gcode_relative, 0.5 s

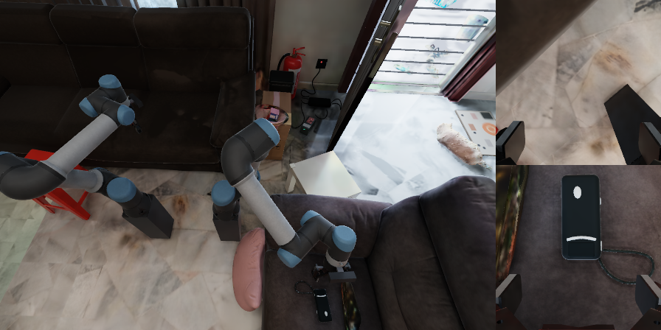R -359 -712 635, -34 -3 -94, -8 100 0, 85. L 328 242 740, -3 0 -100, -68 -73 2, 85. Camera -481 -388 1698, 53 2 -85, 4 -100 0

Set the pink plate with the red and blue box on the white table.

T1 G91 G1 X61.3 Y3.0 Z64.5 A0.0 B0.9 C-0.9 S84.5
T2 G91 G1 X0.0 Y0.0 Z0.0 A0.0 B0.0 C0.0 S85.0
